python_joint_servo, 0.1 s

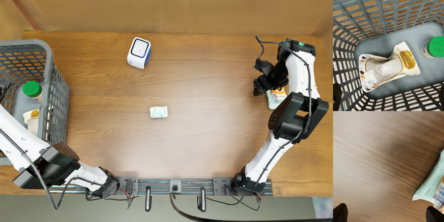R joints -17 127 113 -83 1 -41, 388 -373 112, -9 0 -100, 38 -93 -4, 71. L joints 47 101 124 -88 -16 -29, 222 558 340, 7 48 -87, 99 -17 -1, 97. Camera 11 48 914, 33 -1 -94, 1 -100 1
right.servo_j([-0.300, 2.216, 1.964, -1.445, 0.017, -0.716])
right.gripper.move(0.071)
left.servo_j([0.820, 1.767, 2.165, -1.540, -0.273, -0.506])
left.gripper.move(0.097)

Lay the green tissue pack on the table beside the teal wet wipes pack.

right.servo_j([-0.097, 2.103, 1.837, -1.438, 0.023, -0.772])
right.gripper.move(0.072)
